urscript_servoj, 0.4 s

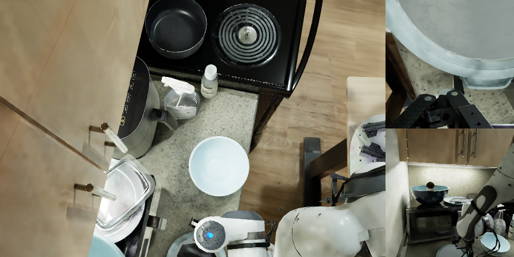R joints 31 40 -14 -116 17 152 119, 554 149 19, -3 -3 -100, 91 -41 -2, 44. Camera 604 160 1508, 1 -22 -98, -100 -4 -1
servoj([0.5383, 0.6978, -0.2471, -2.0232, 0.3032, 2.6480, 2.0831])
rq_move(126)

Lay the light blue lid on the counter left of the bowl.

servoj([0.5323, 0.7311, -0.2432, -1.9843, 0.3071, 2.6617, 2.0826])
rq_move(240)
